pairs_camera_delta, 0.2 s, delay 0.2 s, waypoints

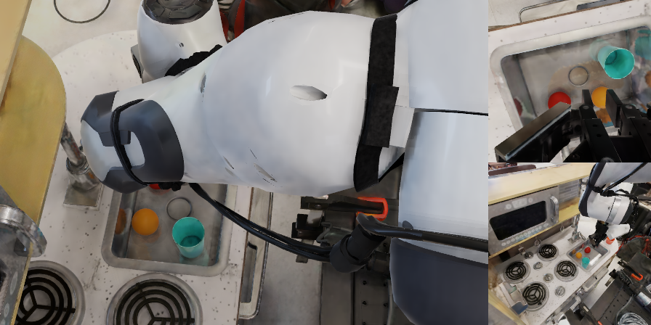R -76 8 961, -2 49 87, -30 83 -47, 21. Camera 970, 0 -43 -90

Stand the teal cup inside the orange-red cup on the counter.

position x=-4 y=+37 z=-1 rotation rx=+1.5 ry=+7.7 rz=+14.2 grip=+58
